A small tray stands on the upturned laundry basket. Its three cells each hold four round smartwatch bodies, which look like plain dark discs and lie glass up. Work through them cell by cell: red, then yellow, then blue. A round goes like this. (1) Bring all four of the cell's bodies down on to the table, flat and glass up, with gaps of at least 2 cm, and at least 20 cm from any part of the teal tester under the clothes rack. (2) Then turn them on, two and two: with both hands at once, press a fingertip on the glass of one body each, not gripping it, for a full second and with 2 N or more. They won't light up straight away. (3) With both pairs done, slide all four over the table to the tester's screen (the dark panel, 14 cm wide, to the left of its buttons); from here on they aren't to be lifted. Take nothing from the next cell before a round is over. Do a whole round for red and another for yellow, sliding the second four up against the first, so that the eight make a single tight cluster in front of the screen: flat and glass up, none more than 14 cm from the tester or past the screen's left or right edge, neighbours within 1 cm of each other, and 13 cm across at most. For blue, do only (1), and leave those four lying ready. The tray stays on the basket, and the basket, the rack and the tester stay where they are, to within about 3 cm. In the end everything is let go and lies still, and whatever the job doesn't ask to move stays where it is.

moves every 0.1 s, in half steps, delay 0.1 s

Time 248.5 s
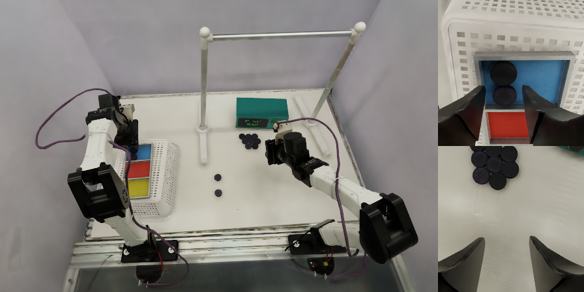C558 R550706370472559576594501535050 L408697369494594534599502513039

L498514504503504494500
L498514504503504494500
L499514501
L500512500
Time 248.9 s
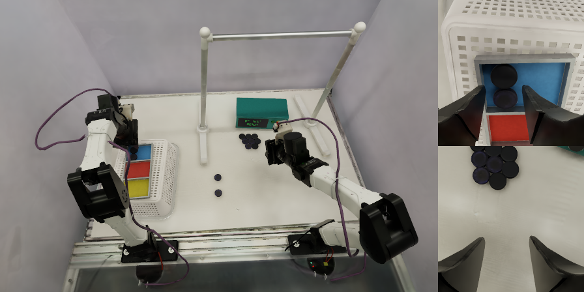C558 R550706370472559576594501535050 L408698370495593535599501512039

L501506501
hold
hold
hold
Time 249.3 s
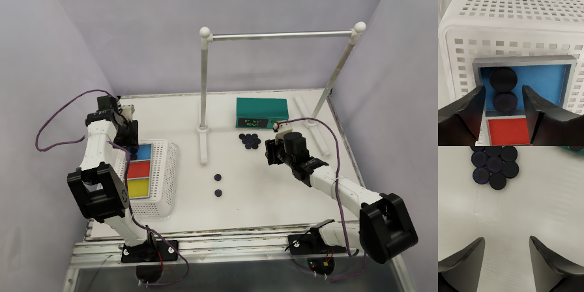C558 R550706370472559576594501535050 L408699370497593536599499511039

hold
L500510500
L500522500
L500528500
L500530500
L498520504
